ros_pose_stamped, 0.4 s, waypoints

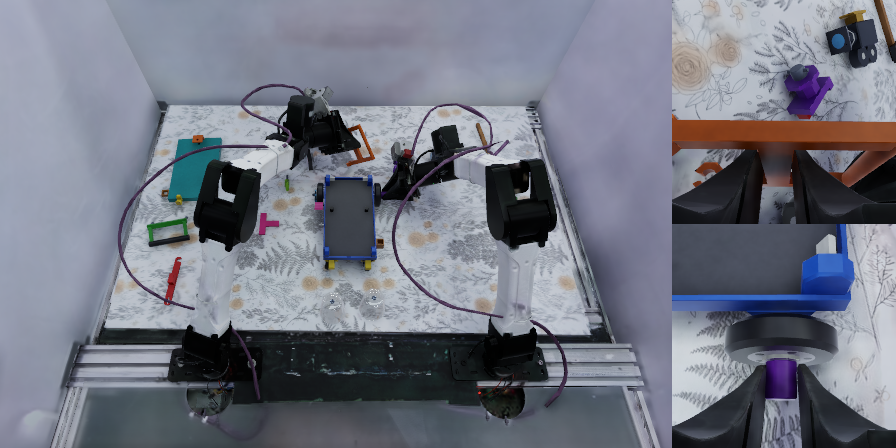R 420 -87 46, 0 93 -38, 100 -1 -1, 17. L 538 -4 103, 54 -74 -40, -35 -63 69, 14. Camera -194 36 937, 50 1 -86, 0 -100 -1
right_pose: {position: {x: 0.4203, y: -0.0870, z: 0.0456}, orientation: {x: -0.591, y: -0.584, z: -0.393, w: 0.395}}
right_gripper: {position: 0.0168}
left_pose: {position: {x: 0.5380, y: -0.0045, z: 0.1027}, orientation: {x: 0.837, y: -0.036, z: 0.339, w: 0.429}}
left_gripper: {position: 0.0138}

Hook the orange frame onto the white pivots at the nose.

right_pose: {position: {x: 0.4199, y: -0.0883, z: 0.0419}, orientation: {x: -0.600, y: -0.585, z: -0.382, w: 0.390}}
right_gripper: {position: 0.0000}
left_pose: {position: {x: 0.5365, y: 0.0106, z: 0.1304}, orientation: {x: 0.820, y: 0.170, z: 0.334, w: 0.434}}
left_gripper: {position: 0.0000}
